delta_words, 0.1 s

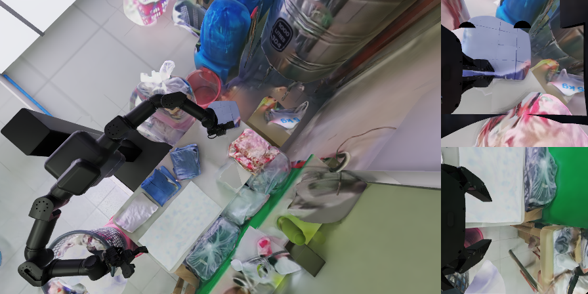R -499 1293 -588, 33 86 -39, -67 -8 -74, 107. L 34 1416 297, 19 94 27, 30 21 -93, 10. Camera 1438, 1 99 11, 100 -1 0

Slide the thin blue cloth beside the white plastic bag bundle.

R right 0 tipaway 0 L left 3 up 3 near 2 tipleft 1 close 10
